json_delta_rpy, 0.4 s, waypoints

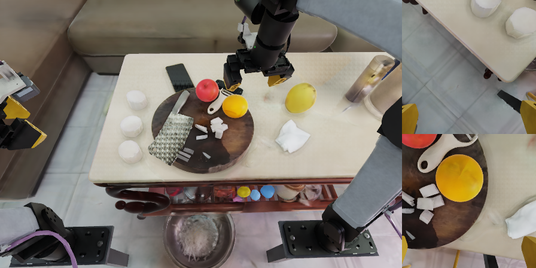R 324 -145 196, 17 5 -98, 18 -98 -2, 92. L 225 371 173, 34 -34 -88, -71 -70 0, 85. Camera -77 -4 549, 58 -2 -82, -3 -100 1

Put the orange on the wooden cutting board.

{"done": true}
